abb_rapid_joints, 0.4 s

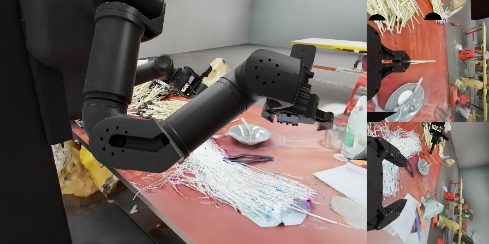R joints 27 -21 -49 -133 -10 52 63, 372 -438 231, 74 34 -58, 41 -91 -3, 108. L joints -26 9 -28 -91 50 55 45, 578 37 81, 66 -6 -75, -9 -100 0, 5. Camera -306 -758 528, 60 69 -39, 75 -66 0
T_ROB_R: MoveAbsJ [27.0,-21.0,-48.7,-133.5,-10.0,51.7,62.6], vmax, fine, tool0;
T_ROB_R: g_MoveTo 107.8;
T_ROB_L: MoveAbsJ [-25.5,9.2,-28.5,-90.8,50.2,55.3,45.1], vmax, fine, tool0;
T_ROB_L: g_MoveTo 4.7;

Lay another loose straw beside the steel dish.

T_ROB_L: MoveAbsJ [-26.7,9.0,-32.8,-79.1,50.3,44.1,43.8], vmax, fine, tool0;
T_ROB_L: g_MoveTo 0.0;
